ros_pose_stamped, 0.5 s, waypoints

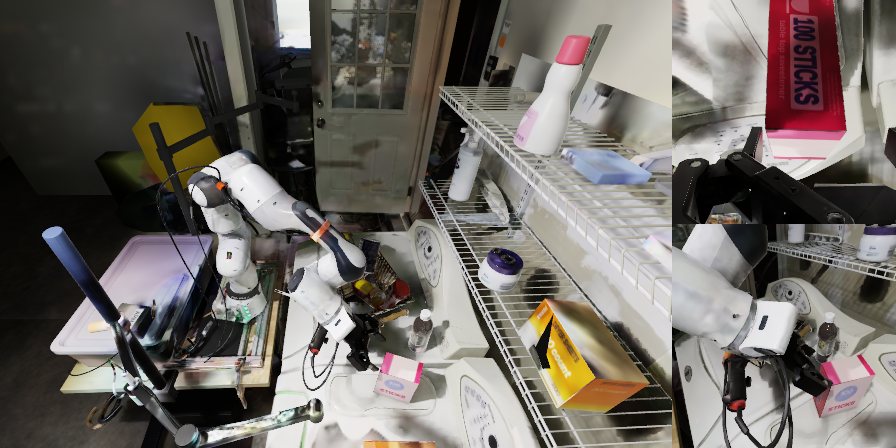R 478 -385 160, 67 -25 -70, 36 93 2, 84. Camera 333 -837 1004, 3 78 -63, 100 -4 0
pose: {position: {x: 0.4776, y: -0.3847, z: 0.1597}, orientation: {x: 0.175, y: 0.905, z: -0.062, w: 0.384}}
gripper: {position: 0.0836}

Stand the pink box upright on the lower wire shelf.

pose: {position: {x: 0.5183, y: -0.4078, z: 0.1201}, orientation: {x: 0.173, y: 0.909, z: -0.069, w: 0.373}}
gripper: {position: 0.0835}
